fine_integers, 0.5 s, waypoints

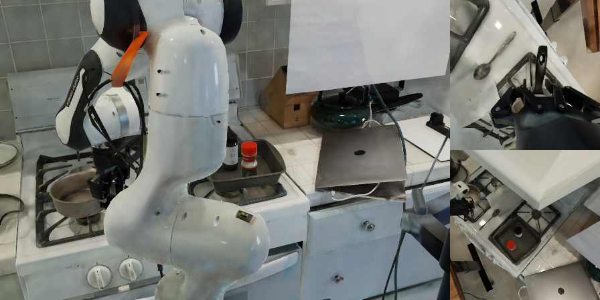R 439 223 58, 0 1 -100, -90 43 0, 51. Camera -571 -57 748, 88 -1 -48, -1 -100 0
43858,22262,5777,-16695,26577,104,5055

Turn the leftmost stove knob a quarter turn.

41826,22024,10654,-15302,27454,17,995
